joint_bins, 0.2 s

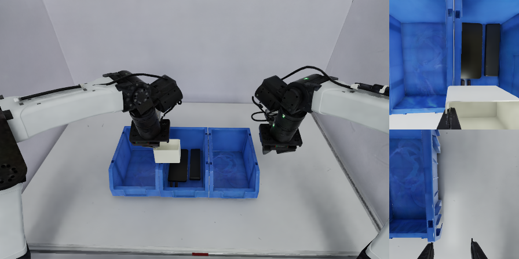R joints 33 97 85 -66 8 32, 308 -225 173, 24 0 -97, 0 -100 0, 39. L joints -47 110 103 -68 -14 -46, 317 116 185, 34 -1 -94, 0 -100 2, 2. Camera -179 -6 675, 76 1 -66, 2 -100 0

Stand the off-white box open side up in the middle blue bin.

128 128 128 129 128 128 107 121 137 142 123 127 123 0
